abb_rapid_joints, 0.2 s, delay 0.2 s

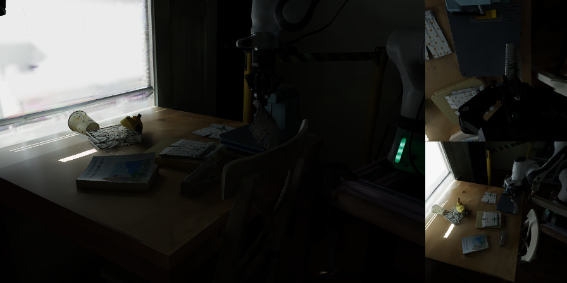R joints 83 -6 -50 -143 -5 139 -60, 384 260 183, -2 3 -100, -99 -14 2, 18. Camera -438 1104 449, 75 -58 -33, -62 -79 0
MoveAbsJ [82.6,-5.9,-49.6,-142.6,-4.8,138.6,-60.4], vmax, fine, tool0;
g_MoveTo 18.3;

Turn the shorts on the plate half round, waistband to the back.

MoveAbsJ [80.4,13.7,-49.1,-132.9,15.2,141.3,-79.5], vmax, fine, tool0;
g_MoveTo 0.0;
